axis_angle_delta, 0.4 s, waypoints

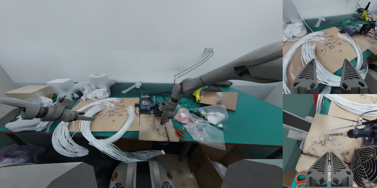R 355 -172 35, -5 26 -97, 98 21 1, 7. L 333 419 144, 61 -36 -71, -50 -87 0, 119. Base. Camera -129 24 586, 88 -2 -47, -2 -100 1

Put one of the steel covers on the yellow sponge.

right position: 0.1 -0.1 0.8; rotation: -0.80 -0.27 0.54 0.2; gripper: 0.4
base: 0.0 0.0 0.0
